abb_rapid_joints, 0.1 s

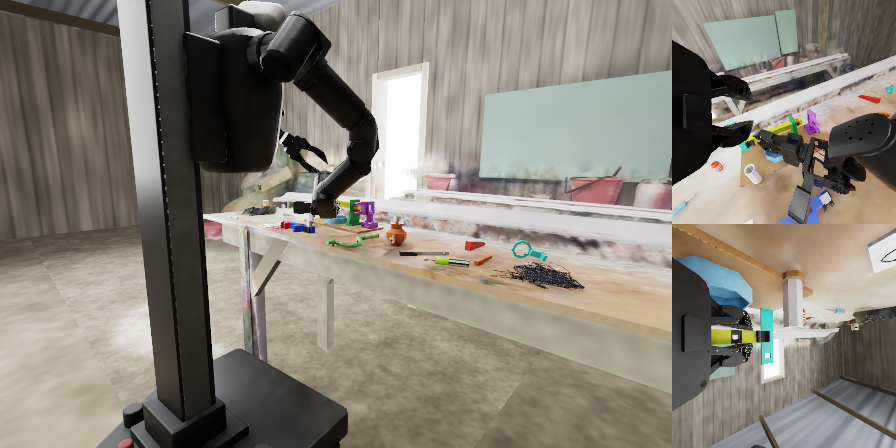R joints -56 -17 110 -81 7 38 -43, 542 92 85, 83 56 -1, 1 0 100, 24. L joints 41 153 24 -142 48 36 33, 462 78 238, 70 -43 -57, -41 40 -82, 38. Camera -577 -840 258, 76 62 -18, 63 -77 0
T_ROB_R: MoveAbsJ [-56.2,-16.9,110.4,-80.6,6.6,37.8,-42.6], vmax, fine, tool0;
T_ROB_R: g_MoveTo 24.0;
T_ROB_L: MoveAbsJ [40.6,153.2,24.0,-142.4,48.2,35.6,33.4], vmax, fine, tool0;
T_ROB_L: g_MoveTo 37.9;

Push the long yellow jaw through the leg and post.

T_ROB_R: MoveAbsJ [-55.0,-18.5,108.9,-81.4,9.2,37.7,-41.5], vmax, fine, tool0;
T_ROB_R: g_MoveTo 9.8;
T_ROB_L: g_MoveTo 38.1;
